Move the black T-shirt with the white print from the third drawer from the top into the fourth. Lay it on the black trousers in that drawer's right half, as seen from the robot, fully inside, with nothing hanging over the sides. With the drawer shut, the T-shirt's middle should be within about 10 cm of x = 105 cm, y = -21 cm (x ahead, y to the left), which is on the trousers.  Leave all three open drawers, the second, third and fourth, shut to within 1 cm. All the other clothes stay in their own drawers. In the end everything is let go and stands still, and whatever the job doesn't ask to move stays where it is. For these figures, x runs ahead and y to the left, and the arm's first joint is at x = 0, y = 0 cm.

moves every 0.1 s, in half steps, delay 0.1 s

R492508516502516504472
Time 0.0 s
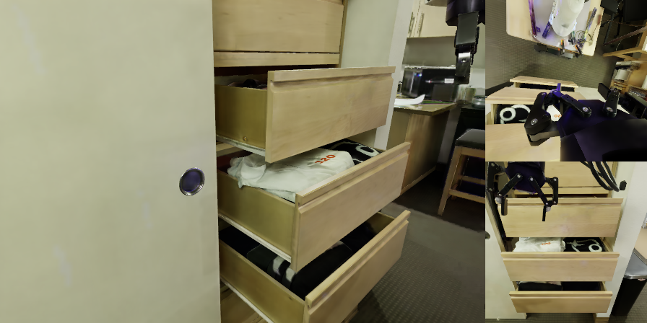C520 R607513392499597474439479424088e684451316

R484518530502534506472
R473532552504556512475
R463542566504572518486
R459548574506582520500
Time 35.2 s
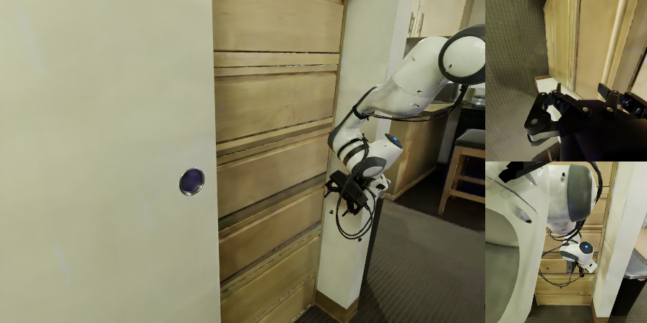C520 R588635491467587537442451565088e620497398

hold
hold
hold
hold
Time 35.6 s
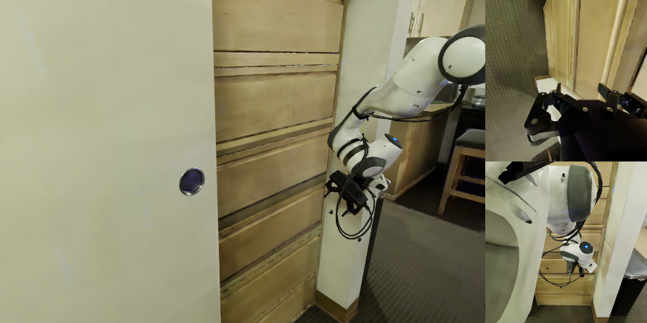C520 R588635491467587537442451565088e620497398

hold
hold
hold
hold
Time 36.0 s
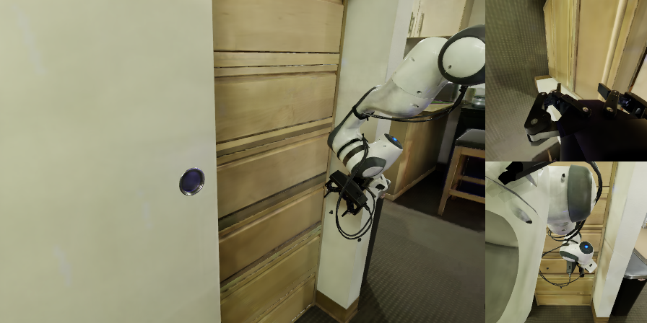C520 R588635491467587537442451565088e620497398

done
